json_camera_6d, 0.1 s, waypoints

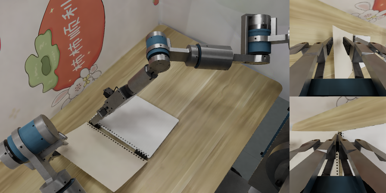R -169 81 1090, -59 48 65, 55 -36 75, 0. L -255 155 961, 1 13 99, 55 -83 10, 31. Camera 953, 0 -61 -79
{"right": {"position": [-0.169, 0.081, 1.090], "rotation": [-0.593, -0.804, 0.054, 0.552, -0.357, 0.754], "gripper": 0.000}, "left": {"position": [-0.255, 0.155, 0.961], "rotation": [-0.836, -0.543, 0.075, 0.548, -0.830, 0.100], "gripper": 0.031}}

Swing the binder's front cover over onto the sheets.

{"right": {"position": [-0.168, 0.083, 1.089], "rotation": [-0.600, -0.798, 0.060, 0.557, -0.363, 0.747], "gripper": 0.000}, "left": {"position": [-0.236, 0.111, 0.946], "rotation": [-0.836, -0.544, 0.071, 0.549, -0.823, 0.145], "gripper": 0.031}}
